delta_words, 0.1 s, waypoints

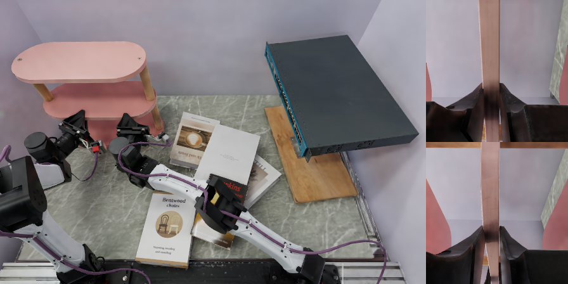R -292 656 552, 3 -1 100, 0 100 1, 16. L -449 656 564, 45 0 89, 0 100 0, 16. Camera 844, -1 82 57, 100 1 0

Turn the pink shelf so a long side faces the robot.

R left 6 up 4 near 6 ccw 2 open 13 L left 2 down 2 near 5 tipnear 1 tipright 1 open 13
